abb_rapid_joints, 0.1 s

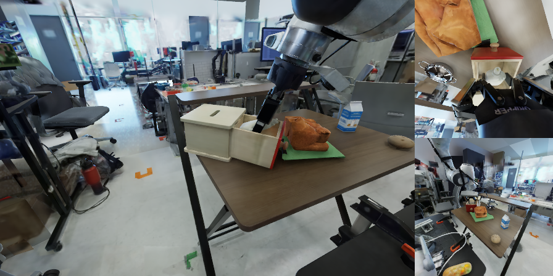R joints -1 31 17 -126 15 172 -47, 591 182 91, 22 24 -94, -71 70 1, 59. Camera 244 441 268, 85 -27 -45, -32 -95 -4
MoveAbsJ [-0.5,30.7,16.6,-126.0,14.9,172.3,-47.5], vmax, fine, tool0;
g_MoveTo 59.0;

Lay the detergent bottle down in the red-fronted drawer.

MoveAbsJ [-6.6,34.6,22.8,-126.9,16.5,179.6,-51.6], vmax, fine, tool0;
g_MoveTo 19.2;
